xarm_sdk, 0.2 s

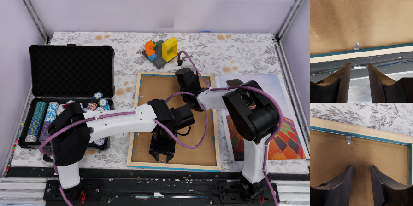R 438 -124 36, 85 -6 -53, 7 -97 21, 30. L 104 -9 75, 0 -5 -100, -16 -99 5, 29. Camera -186 -5 929, 51 3 -86, 2 -100 -2
right.set_servo_cartesian([438.5, -124.0, 36.2, 158.0, -55.4, 22.2])
right.set_gripper_position(295)
left.set_servo_cartesian([103.8, -8.8, 75.5, 177.2, -0.4, -9.4])
left.set_gripper_position(278)

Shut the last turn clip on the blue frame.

right.set_servo_cartesian([446.3, -111.1, 61.9, 161.6, -60.6, 20.2])
right.set_gripper_position(304)
left.set_servo_cartesian([104.6, -8.8, 73.2, 177.3, -0.3, -9.4])
left.set_gripper_position(287)
